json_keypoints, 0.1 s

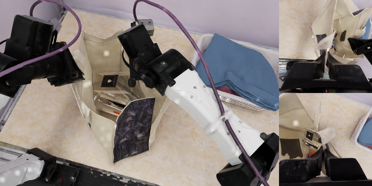R 349 76 232, 64 28 -71, 35 -93 -4, 6. L 259 228 274, 63 -16 -76, 30 -86 42, 7. Camera -11 -4 801, 44 9 -89, 24 -97 2
{"right": {"points": [271.3, 42.4, 317.6, 344.1, 87.9, 232.7, 353.3, 63.4, 231.6]}, "left": {"points": [183.6, 247.2, 366.1, 262.7, 216.5, 280.2, 254.6, 239.8, 268.7]}}

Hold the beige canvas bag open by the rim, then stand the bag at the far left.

{"right": {"points": [265.3, -0.7, 317.4, 325.5, 53.7, 228.3, 335.6, 36.5, 226.9]}, "left": {"points": [140.2, 232.1, 366.6, 211.9, 203.1, 274.3, 204.3, 219.3, 265.5]}}
